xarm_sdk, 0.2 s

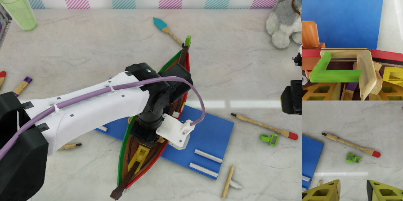R 272 -306 187, 24 0 -97, 0 -100 0, 29. L 252 21 68, 0 0 -100, -92 39 0, 29. Camera 12 2 714, 46 3 -89, 1 -100 -2
right.set_servo_cartesian([272.3, -305.8, 187.4, 179.9, -13.6, 0.1])
right.set_gripper_position(264)
left.set_servo_cartesian([251.8, 20.8, 68.3, -179.9, -0.1, -113.1])
left.set_gripper_position(269)

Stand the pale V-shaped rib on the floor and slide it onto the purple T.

right.set_servo_cartesian([272.3, -305.8, 187.3, 179.8, -13.6, 0.1])
right.set_gripper_position(271)
left.set_servo_cartesian([250.9, 20.9, 68.2, -179.9, 0.0, -113.1])
left.set_gripper_position(0)
